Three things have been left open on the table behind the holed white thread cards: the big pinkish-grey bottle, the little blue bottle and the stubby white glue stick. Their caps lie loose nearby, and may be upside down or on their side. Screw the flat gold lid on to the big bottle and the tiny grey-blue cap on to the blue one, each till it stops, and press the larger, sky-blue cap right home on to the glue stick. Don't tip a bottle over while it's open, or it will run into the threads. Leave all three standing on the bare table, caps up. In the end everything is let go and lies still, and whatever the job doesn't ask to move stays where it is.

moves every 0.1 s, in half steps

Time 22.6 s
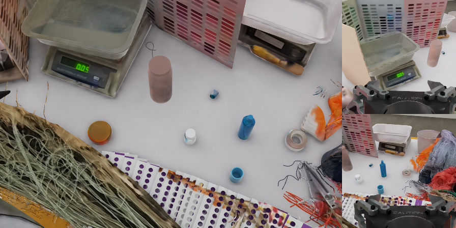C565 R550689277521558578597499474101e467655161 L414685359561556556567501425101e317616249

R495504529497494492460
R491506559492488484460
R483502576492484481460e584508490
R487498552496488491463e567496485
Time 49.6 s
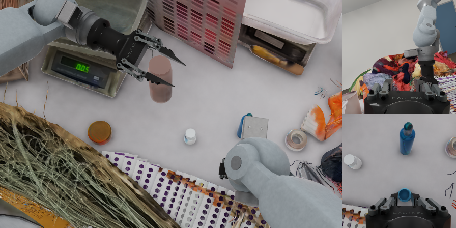C565 R536735322506597525598499481028e572613235 L504684357586500448451533419047e378664333

R497474499
R496464508504500507490
R492462513508500512490e506468484
R488462518512500521490e507468474
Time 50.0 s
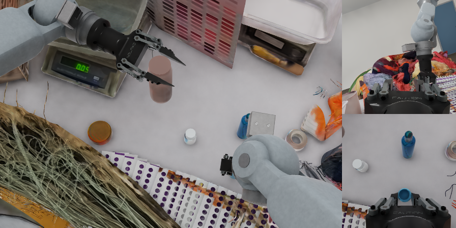C565 R534728323499596529598507481028e573610232 L504684357586500448451533419047e378664333

R483460525517500529490
R489462524519502528490
R492462527519502528490
R486462526520500530490
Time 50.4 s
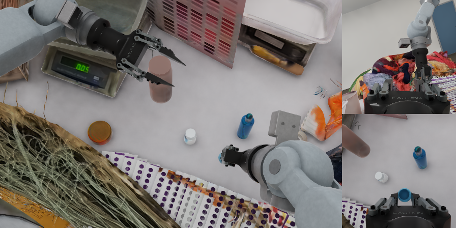C565 R529721328480589540595528484028e573607224 L504684357586500448451533419047e378664333

R492464524520502530490
R491466523518502531490
R491466525517502529490e499498488
R491466525517502529490e498500494
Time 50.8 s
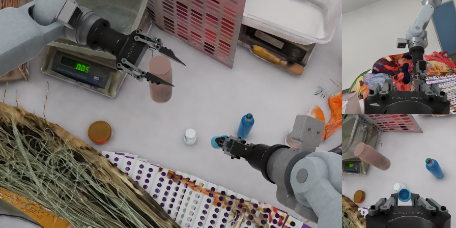C565 R524711334458574553583554491028e573608219 L504684357586500448451533419047e378664333

R489466524518502531490
R492468524518502531490
R491468523517502529490
R491468525517502529490
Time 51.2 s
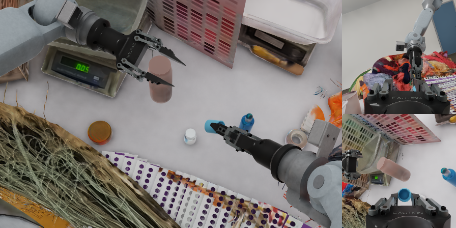C565 R521702339443554562568573499028e573610219 L504684357586500448451533419047e378664333

R488468525518502531490
R489468524517502529490
R489468524517502529490
R488466525520502530490
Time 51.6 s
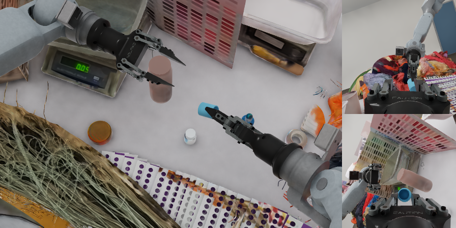C565 R518694344434533568552585509028e572615222 L504684357586500448451533419047e378664333

R487470523518500531490e489548519
R487470523517500529490e487552520
R489468527518502531490
R488468525518502531490
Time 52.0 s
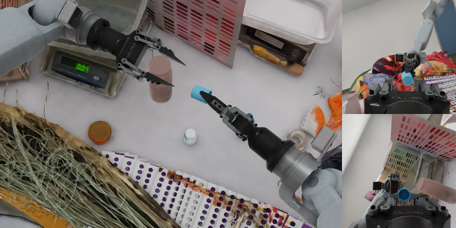C565 R514685349429504570528593523028e569625228 L504684357586500448451533419047e378664333

R486470526517502529490
R494486516509502518490
R501502504
R507502500
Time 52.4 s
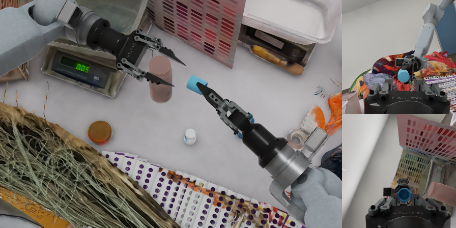C565 R512682352430492571518594529028e567630232 L504684357586500448451533419047e378664333

hold
hold
L526502485
L551502469
L553502460
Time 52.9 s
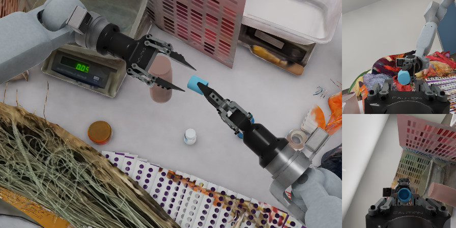C565 R512682352430492571518594529028e567630232 L509684354586500449452533419047e380665332

L524500479501502497467
L502502496500502500467
L497504502501500502477
L498504501501500502487
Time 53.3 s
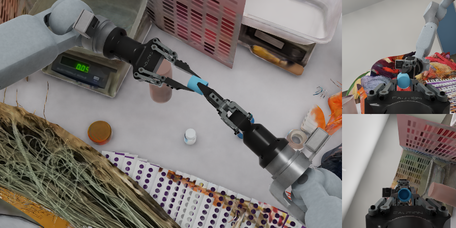C565 R512682352430492571518594529028e567630231 L512683352586499448451533419028e382666332

L497504502501500502487
L497504502500500500487
R500500500501500497523 L498504501
R500500500501500497523 L498504501
R499498498500498500518
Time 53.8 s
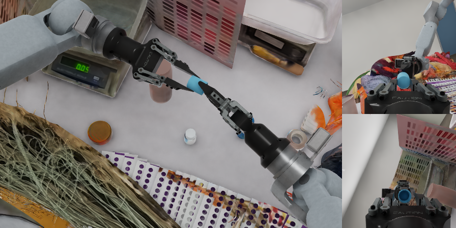C565 R513682352430492571519594529047e568630231 L512684352586499448451533419028e382666332

R494500499500498500505
R496500501
hold
hold
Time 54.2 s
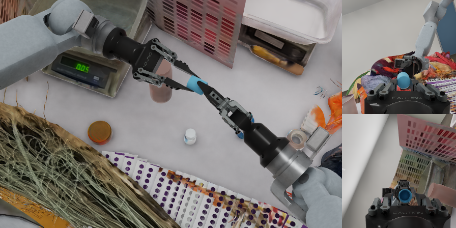C565 R513682352430493571519594529049e568630231 L512684352586499448451533419028e382666332

L492500506
L481500510
R504500495 L482512509506502506490
R509502489 L489526502512504511490
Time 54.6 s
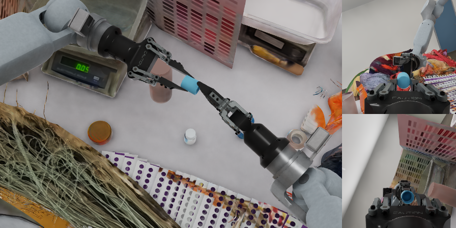C565 R513682351430493571519594529049e568630231 L509686353585504447449534421028e381665333

R514502486 L500540493519506518490
R514504488 L504550488525508524490
R514504488 L506544484525510524490
R516504487 L507540486525510524490
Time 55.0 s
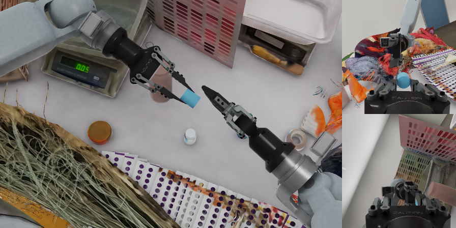C565 R515681349429492570519594529049e568629230 L509697351579528445438537431028e381662337

R517504486 L507538486527510526490
R516502485 L507532486527510523490
R518500483 L506528487527510523490
R518498483 L505528489527510526490e514472529
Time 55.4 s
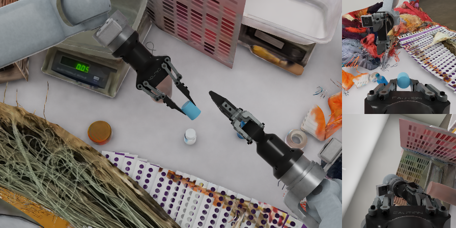C565 R519681346430493571519594529049e569628227 L510705349567553448427537443028e383658341

R518494483 L505520489525512524490e520470530
R518492483 L503522491527512523490
R518490483e500500478 L504520488527510523490
R515490483e499500477 L507516486525510524490
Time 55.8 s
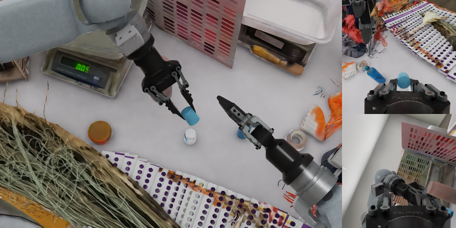C565 R522680342430493571520594529049e569626224 L510710349552574457416532455028e388652347

R516490485 L507514488525512524490
R513492484 L507512488525512524490
R514492486 L505512489525512524490e546460530
R513492487 L507510488525512524490e549454530
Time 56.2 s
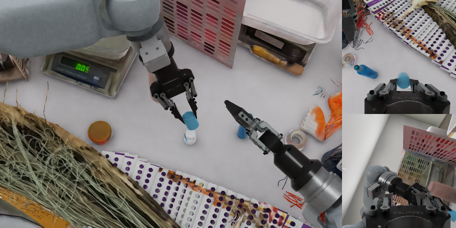C565 R525678339430493571519594529049e569625221 L510713348533589469408523468028e397646352

R507494493 L503506493516506513490
R506496494 L503504491516506513490
R507494493 L500510500520506520490
R507496493 L512500489515508512490e544458519
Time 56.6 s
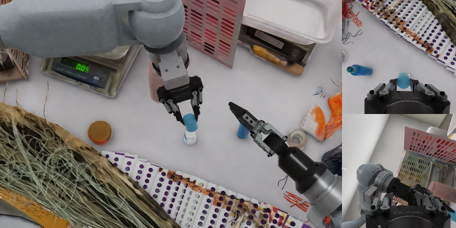C565 R527677338430493571519594529049e569624220 L511714346521596479405516475028e406641354

R506496494 L504506495517508515490e545450521
R506496494 L495510503525508524490
R506496494 L504508492527512526490
R505498497 L503508493527512526490
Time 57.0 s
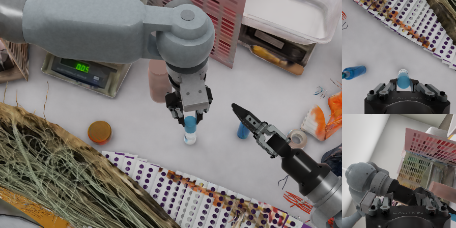C565 R528677337430493571519594529049e570624219 L510716346504600496402503483028e417633356

L502506499514506514490e550458503
L503502498e519470507
L499500510
hold
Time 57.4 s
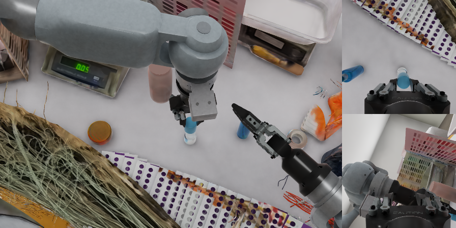C565 R528676337430493571519594529049e570624219 L511716346500600500401500485028e423628357

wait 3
L503500498
L505502497
L505510497e511476505
L501518497e511472505
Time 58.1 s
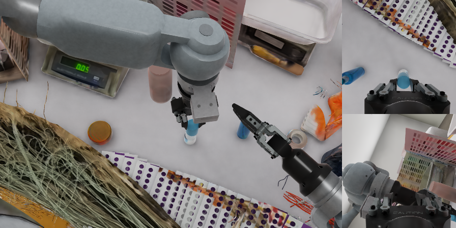C565 R528677337430493571519594529049e570624219 L511718345500600499401500484028e424627357

L498518504
L498520501
L500520500
L500522500e508488502
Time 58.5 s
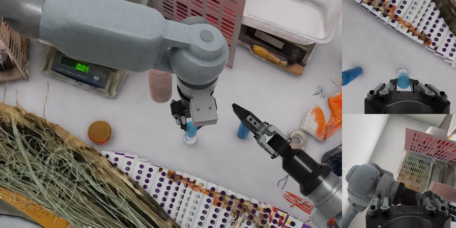C565 R528677337430493571519594529049e570624219 L511722346500600499401500484028e425626357

L500520500e510484501
L499518503
L498520501
L499520498
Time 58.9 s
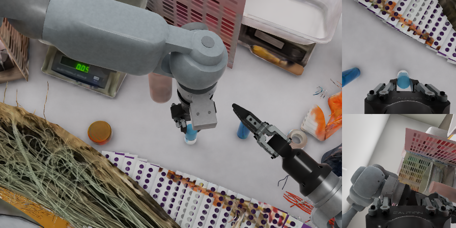C565 R528677337430493571519594529049e570624219 L511725346500600500401500484028e426625357

L500520500
L499526498
L496518498e506496498
L500500500
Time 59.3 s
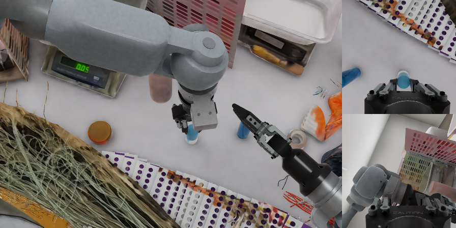C565 R528677337430493571519594529049e570624219 L512727346500600500401500484028e427625357

hold
hold
hold
hold
L500502500500500500519
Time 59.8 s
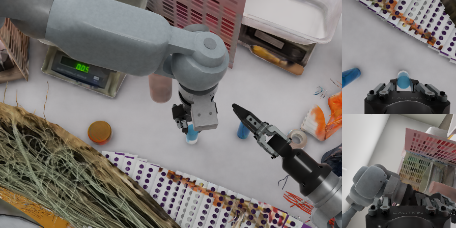C565 R528677337430493571519594529049e570624219 L512727346500600500401500484029e428624357

L500502500500500500519
L500500500499500498515
hold
hold
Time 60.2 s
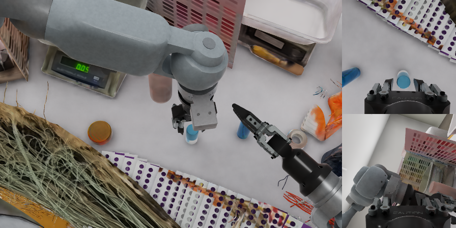C565 R528677337430493571519594529049e570624219 L512727346500600500401500484045e427624357

hold
hold
L500480500
L500458500
L485450503502504499500
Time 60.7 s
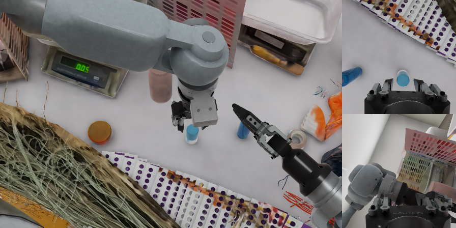C565 R528677337430493571519594529049e570624219 L511722346501600499401501485045e425622358

L468456502500512500500
R486520512503504491530 L445474503501520502500
R471538524508506480530 L436486504500524500500e447462521
R461538524508504483521 L436496502500522500500e452464518
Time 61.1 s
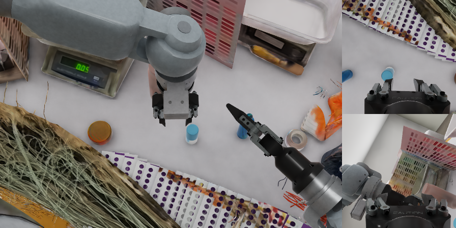C565 R525682340432497573529591531076e569625220 L501717347501600499400501498045e416616362

R462538525508504483506 L437502503503522501531
R463542527507504478500 L432510502501524502531
R462538525507502481500 L432512502500522500521
R463536524507504481500e491526508 L434510505500522500505
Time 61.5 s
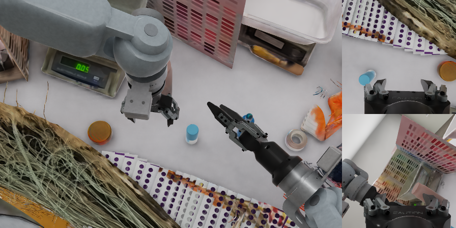C565 R519690346434504575544583535079e568629224 L487719348500600499401500515075e405612364

R463544524507504478500e490528507 L432512502500526500500
R463536524507502481500 L436512504502522499500
R467532522507502481500 L433512501501522502500
R468532521507504478500 L432512502500524500500
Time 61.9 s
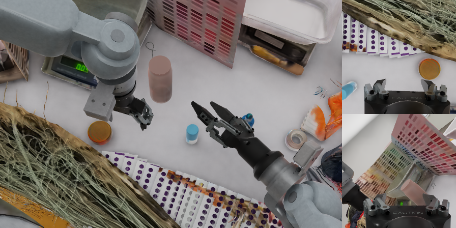C565 R513699351437510577558573537079e567632226 L474722349500600500405500532076e394610365

R469532518506502479500 L436512504500522500500
R469526515506500479500 L433512504501522502500
R475524517507502478500 L433512501500526500500
R475518517507500481500 L433512504500522500500e436502487
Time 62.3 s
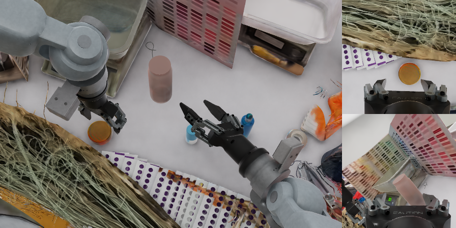C565 R509705354441517579569561539079e566634229 L460724350500600500412500548076e383608364

R481508508503498491500 L462506501500510500500e461506492
R483508511505500482500e497506499 L491502497
R481520515509502470500e498506501
R474516515509500470500
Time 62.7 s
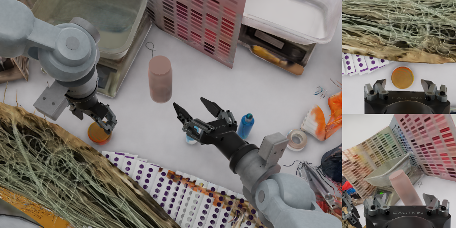C565 R507709357444523580578548541079e566635230 L457725349500600499414500550076e378609363

R473516510506498470500
R482502509505498482500
R483500507505498482500
R487508506506498472500
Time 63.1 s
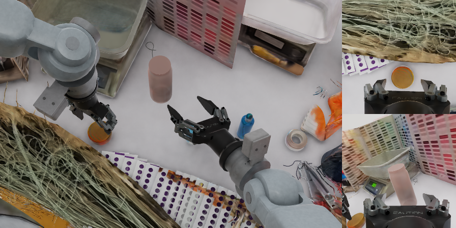C565 R504713359450532580586528543079e566633232 L457725350500600499414500550076e378609363

R486498504505496482500
R486500504504496485500
R489506505504498478500
R483502504504496481500
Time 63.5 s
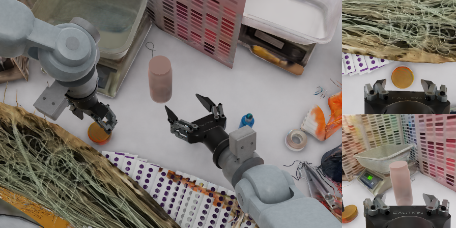C565 R503714360453537580588514545079e567632233 L457725350500600499414500550076e378609363

R483502504502496482500e498502501
R489506505502496477500e498504501
R486502504504496481500
R488498503503498491500
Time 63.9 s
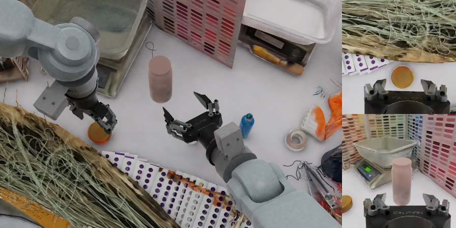C565 R502716361457542580588500547079e567632233 L457725350500600500414500550076e378609363

R489496502
R493498500
R493498500
R493498500
R496498501
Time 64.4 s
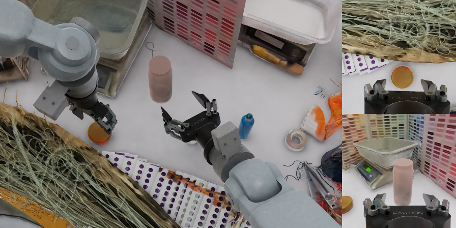C565 R501715361457542580588499547079e566632234 L457725350500600500414500550076e378609363

hold
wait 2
R486512522 L503514501
R472524548497498499500 L504528502501502502500
R467532555 L504536502
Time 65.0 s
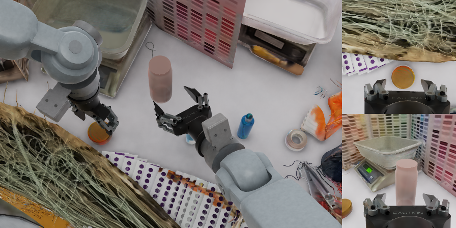C565 R496718367456542579587500549079e564635240 L458728350500600500414500551076e380611363

R478532558 L503538501
R480534557 L498538501
R479536555e463544542 L497536499
R490522533500502500463e476532518 L497522499501500502467
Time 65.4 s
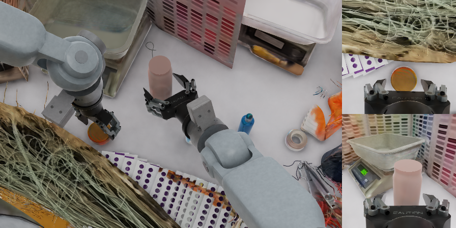C565 R490723377456542579587500549075e558641250 L458735350500600500414500551071e382614363

R504512509500502500463 L499510498500500500467e499512498
R510506501500502500472 L500504500500500500476e496510498
R504504499500502500488 L497502499500498500487
R504504499500502500488 L498502501501500502487
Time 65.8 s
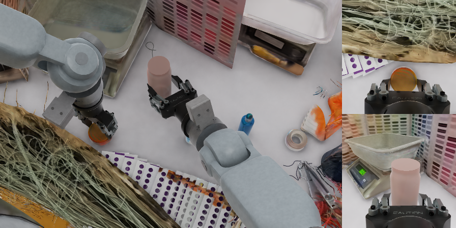C565 R491724378457542580588499548055e557642250 L458735350500600500414500551056e382615362

R503504498500500500488 L497502499501500502487
R503502498 L499488498
R503502498 L497476499
R503502498 L509456506499496498490
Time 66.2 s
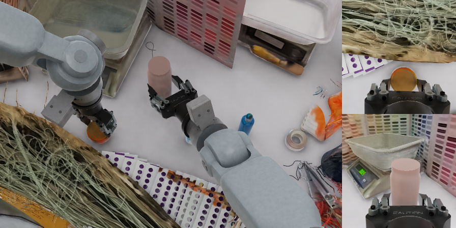C565 R491724378456542580588499548055e557643250 L458732350499600500414499551056e381613363

L518444509499492498490
L528436517500488500490
L528436517500486500490
L532436519502486499490e501488502
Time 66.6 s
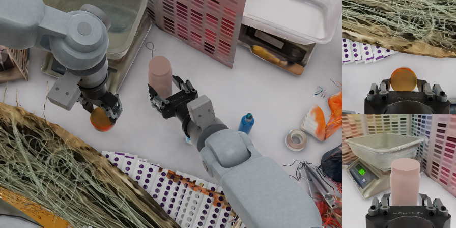C565 R491724378456542580588499548055e558642250 L462719354499600500410499543056e382609363

L530436521502486499490e504488502
L532436519501486497490
L533436524502486499490
L532438522500486500490
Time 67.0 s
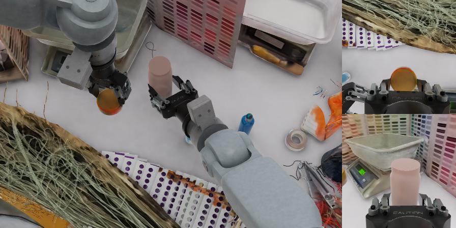C565 R491724378456542580588499548055e558642250 L468707358499600500406499533056e383605364

L533436521499486498490
L532436522502484499490
L538442528502484499490e532454505
L545446528500484500490e539448505
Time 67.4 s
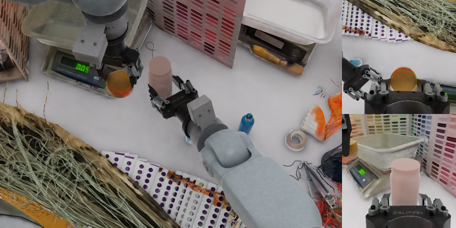C565 R491724378456542580588499548055e558642250 L475694362499600500403500522056e388598365

L534460530502486499490
L538490532500486500490
L549508537500484500490e556488501
L553512537500486500490e560486501
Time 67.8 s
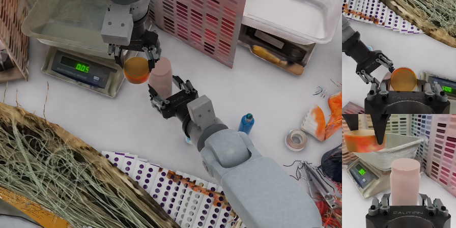C565 R491724378456542580588499548055e558642250 L483692368500600500401500512056e397594365

L528506527501492502490
L520508520500492500490
L525510517500492500490
L528510517500492500490e537488497
